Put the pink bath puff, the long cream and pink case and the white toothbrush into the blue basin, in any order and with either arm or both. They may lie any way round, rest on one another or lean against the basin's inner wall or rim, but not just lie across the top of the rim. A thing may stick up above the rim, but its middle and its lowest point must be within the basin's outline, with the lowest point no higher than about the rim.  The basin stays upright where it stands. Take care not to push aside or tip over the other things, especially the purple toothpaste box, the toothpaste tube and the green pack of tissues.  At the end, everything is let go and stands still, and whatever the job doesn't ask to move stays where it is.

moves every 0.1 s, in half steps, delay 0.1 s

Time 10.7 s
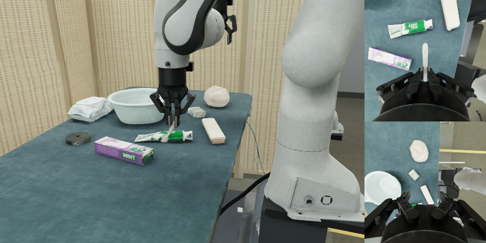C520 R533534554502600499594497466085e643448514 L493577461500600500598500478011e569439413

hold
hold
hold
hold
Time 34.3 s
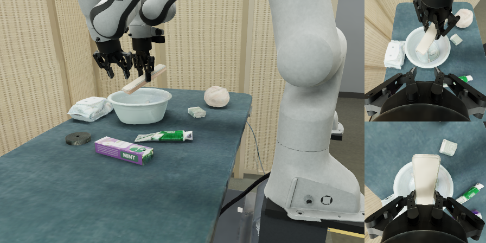C520 R462569564503600502558500419048e564453534 L445557528513590542596500470051e526455437

R479590505
R480576501
R480562501
R480550499
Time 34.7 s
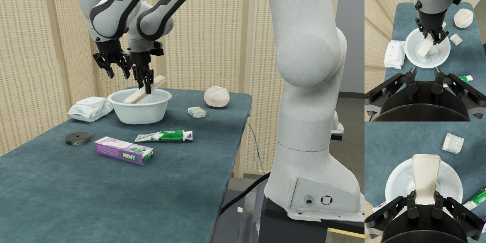C520 R462581564505600503557499418048e558458534 L445557528513590542596500470051e526455437

R479544497499498506490
R481540497497498507490
R481538495497500507490
R481538495497500505490
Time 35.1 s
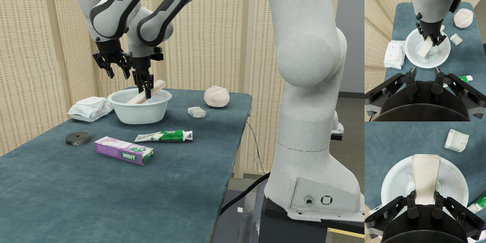C520 R462585565505600503558500418048e556460535 L445557528513590542595500470051e526455437

R483532495497500505490
R481532495497500507490
R481534493497500507490
R483530493497500507520
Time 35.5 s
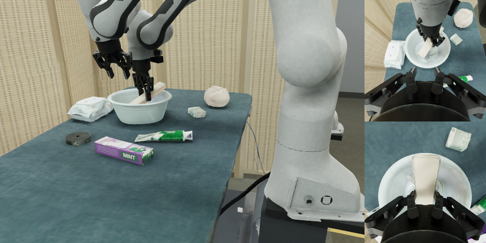C520 R462587565506600504558500418048e555461535 L445557528513590542595500470051e526455437

R483526493497500507520
R483522493495500507520
R483520493495500507513
R485518492495500505505
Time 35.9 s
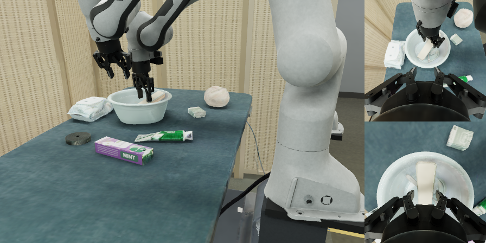C520 R462589565505600504558500418066e554462535 L445557528513590542595500470051e526455437

R485520492495500505500
R487518494
R490514500
R494508503
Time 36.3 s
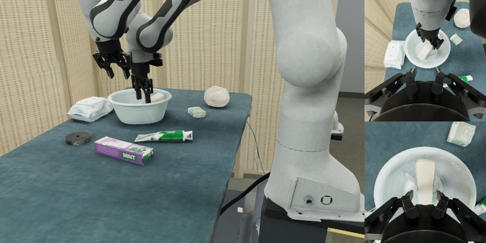C520 R460590564504600503557500418068e553462535 L445557528513590542595500470051e526455437

R498502502
hold
R500496500
R502496498
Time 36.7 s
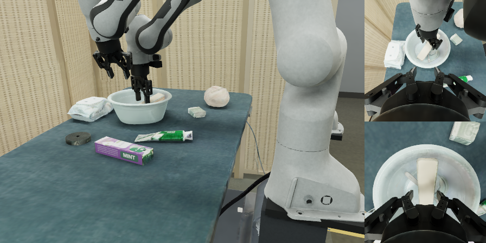C520 R459591565503600502557500418068e552463536 L445557528513590542595500470051e526455437

R502496498
R504498497
R504498499
R504498499
R504498499
R504498499
R504498499
R504498499
R504498499
R504498499
R504498499
R504498499
R506470501
R508444501
R524424510498498502500
R542410522496496503500
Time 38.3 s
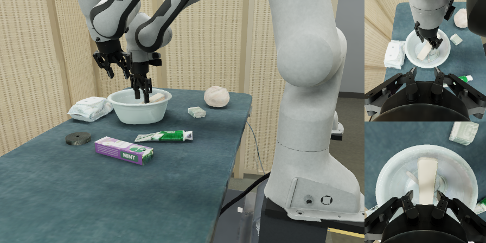C520 R459588564502600501558500418068e554462536 L445557528513590542595500470051e526455437

R548426523
R570448532494494503495 L516506510500502500500
R585468538493492505495 L532510521
R593484538493492505500 L543514530500504500500
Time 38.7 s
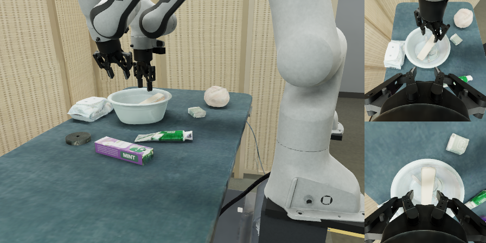C520 R463578568500600500560500420065e561456537 L446557528513590542595500470051e526455438

R596492544491490507500 L563518541500506500500
R594494546492490511500 L574520549502508500500
R592496547492490511500 L581522552502508500500
R592496547492490513500 L585522552502506498500
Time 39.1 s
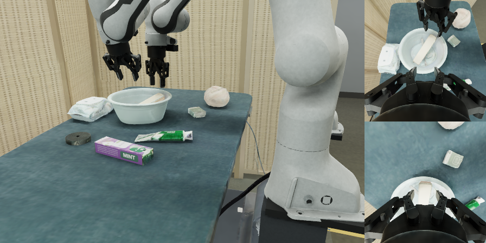C520 R476577575499600495564497423063e569451539 L454560534514590541594500467051e528455439

R592496547492490513500 L585520552502506498500
R590496547494490513500 L585520552502506498500
R566494532498494510500 L560512535
R566494532498494510495 L560512537
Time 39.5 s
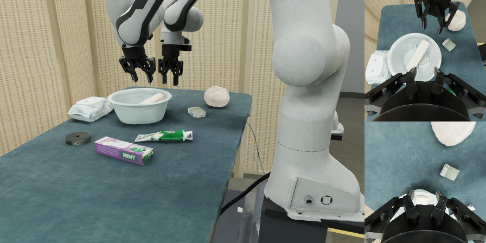C520 R489577583494599489567496426063e576448541 L466564542516590540593500463051e530455442

R568496532496492511495 L563514539502504500500
R577498541494490511500 L572518546
R562498535496494511500 L558514538
R565496539496494511500 L563516541504504497500
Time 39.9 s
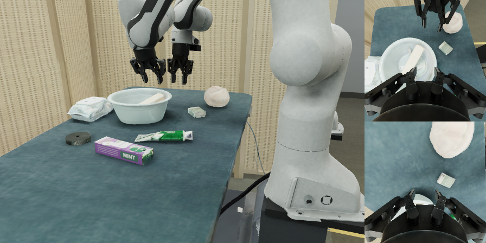C520 R498576588491599485570496429058e582446542 L475566548517591539592500461051e532455444

R569496538496494511500 L563518543504504497500
R577496543496492511500 L570522550504506497500
R562496533497494509500 L555520540
R566496534495494507500 L558524546
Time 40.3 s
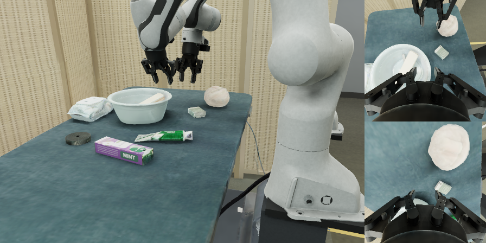C520 R507577594487598482573497432058e586444543 L484568553518591539591500458051e534455446

R568496532493492507500 L560526549502504498500
R578496536491490509500 L569530556
R563494529493492507500 L554526546
R567494530491492507500 L556528550502504498500
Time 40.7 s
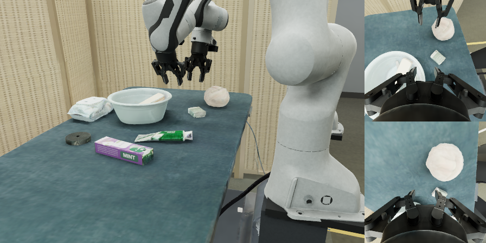C520 R517577600485597479575498434058e589444544 L494570559518590539590500456051e535456449

R569494530491492507500 L558528550502506498500
R576494535489490508500 L565530557502506498500
R561494527493494507500 L550526547
R563494531491494507500 L553526553502504498500
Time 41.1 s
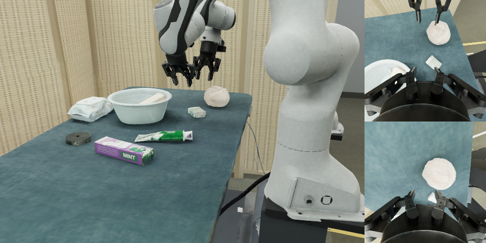C520 R527577606482595475578498438058e592443546 L504573564520590538588500453051e537457452

R566494532491492507500 L553528557502504498500
R575496537489490508500 L561530566502506498500
R557494532493494507500 L547524557
R556500538493494507500 L550526561
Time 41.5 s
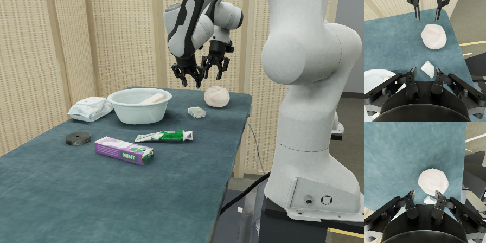C520 R535577610481594471580498441058e593443547 L511576568520590537587500451051e538458455

R550506537493494507500 L548526559502504498500
R548510537491492505500 L548526559
R546514537491494505500 L545526558502504498500
R533516533492496503500 L530522548
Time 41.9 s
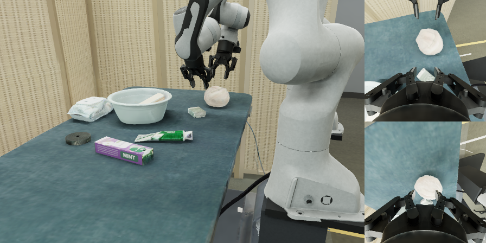C520 R545577614477592468582500443058e595444549 L521579575521590537586500449051e540461459

R525520531494496501500 L523520543
R520520525496496501500 L516516538502502498500
R516520524 L514516536
R516518522496498499500 L514514536
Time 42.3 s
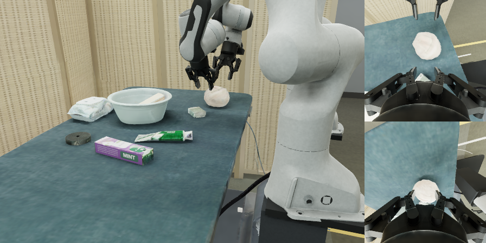C520 R549579617476591466583501445058e594444552 L526580578522590537585500448051e540463462

R517518522494498499500 L513514534
R517516522 L513514532
R518516524 L511516533502502498500
R516516524496498501500 L511516531
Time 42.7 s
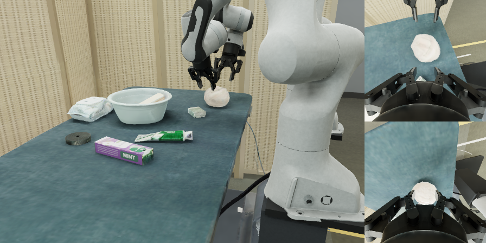C520 R551580618476591465584501446058e593445553 L528581580522590537585500447051e541464463

R511512521 L505514530
R507510517 L502512526
R504508514 L497510523
R502506512 L497510521
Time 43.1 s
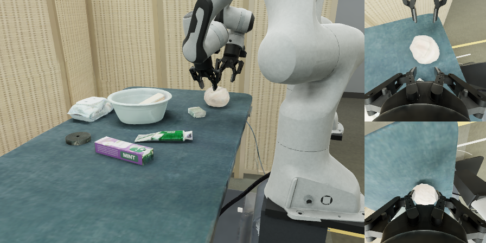C520 R553582619476590464584501446058e592446555 L530582581523590536584500446051e541465464

R502506512 L497508521
R502504512 L497508521
R504506512 L497508519
R503504510 L500508514
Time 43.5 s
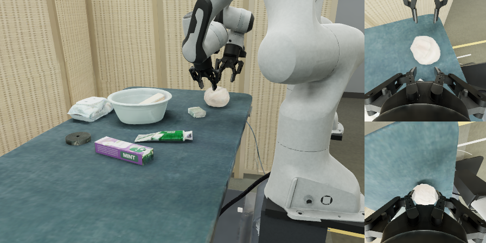C520 R552582620476590464584501446058e592446556 L530582583523590537584501446051e541465465

R503504506 L501506508
L503502504
hold
L502494498
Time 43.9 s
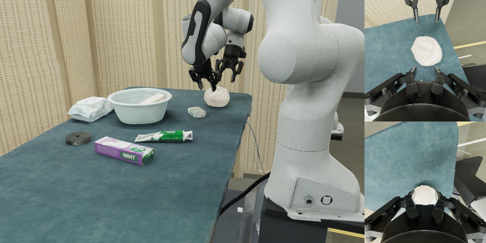C520 R553583621477590463584500446058e591447557 L529583584523590537584500446051e540467466

R499496496 L501494496
R499496496 L501496494
R499496496 L501496494
R499496496 L501496494
R499496496 L501496494
R499496496 L501496494
R499496496 L501496494
R499518494 L501518494
R497538492 L503538495
R497564490 L506564497
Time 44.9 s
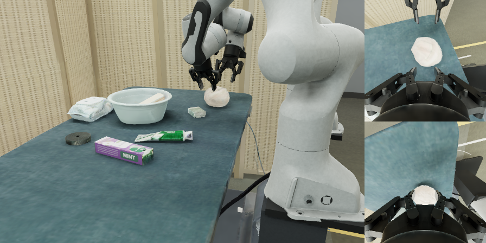C520 R553583621476590463584500446058e590448557 L530583585524590537584500446051e540468466

R498584490 L505582503
R501588494 L503582508
R502584498 L502578514
R502574500503500495500 L501564520
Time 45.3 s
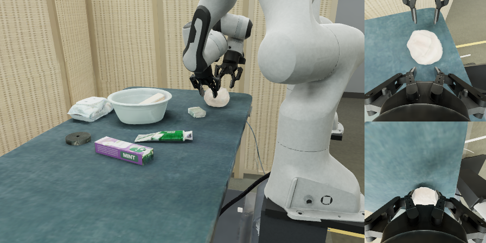C520 R552590618475589461584500446058e587450560 L531592583524590535585498447051e539471469

R500562502 L500552524
R501552504506500497500 L498542527505502503500
R501544508506500497500 L498536527505502503500
R501540508506500497500 L498534527505502503500
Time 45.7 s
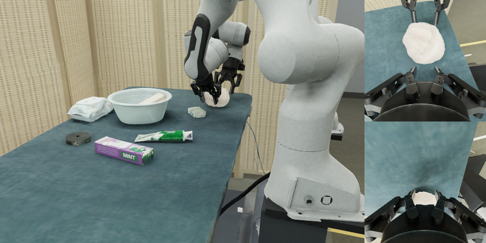C520 R551597617476589461584499446058e583452563 L532598583524590535585497447051e538474471

R501538508506500497500 L498534525505502503500
R501538506506500497500 L496534525505502503500
R501538506 L496534525505502503500
R501534508 L495530523505502503500
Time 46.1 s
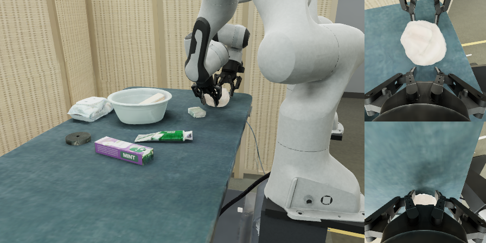C520 R551600616476589461585500447058e582454565 L533601584525590535585497447051e537476473

R503530508 L493524521505502503500
R503524510 L493520519505502503500
R504520512 L493516517505502503500
R504520512 L492516515505502503500
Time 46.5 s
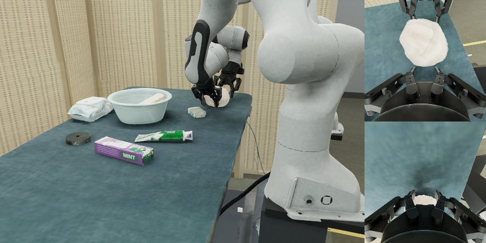C520 R550601615476589461585499447058e581454565 L533602585525590535585497447051e537478474

R504520512 L494516515505502503500
R503518510 L494516513
R503514506 L498512510
R501508504 L497508507
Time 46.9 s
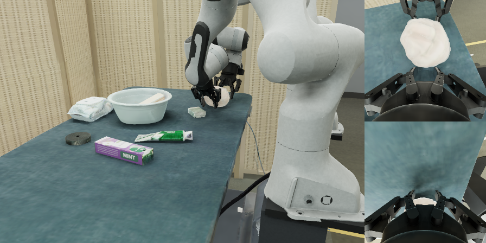C520 R551603616477590463585500447058e581455566 L532603586524590536584499447051e537479474

hold
R499498504 L498496500
R498496502 L498494498
R498496502 L499494496
